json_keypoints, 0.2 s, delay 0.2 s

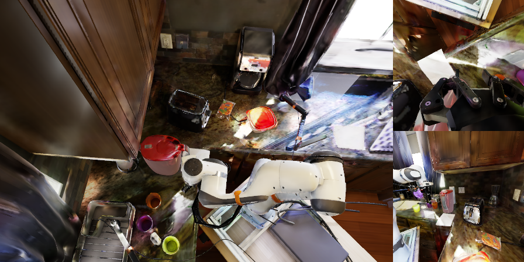R 235 221 168, 10 -4 -99, -29 96 -7, 60. Camera -40 417 1392, 35 -29 -89, -63 -77 0
{"arm": {"points": [223.4, 225.9, 287.7, 246.3, 182.4, 171.1, 223.4, 258.7, 165.5]}}

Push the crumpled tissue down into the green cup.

{"arm": {"points": [203.3, 379.2, 262.0, 212.8, 335.8, 143.6, 198.8, 414.1, 140.5]}}
